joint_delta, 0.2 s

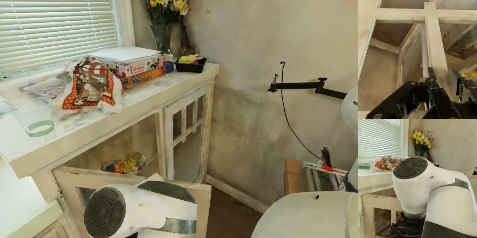R joints 90 71 -61 -115 36 137 89, 531 165 182, 16 -56 -81, 96 28 0, 26. Camera 305 474 720, 34 -79 -51, -92 -39 0

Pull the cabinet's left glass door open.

R500522492528485461539474
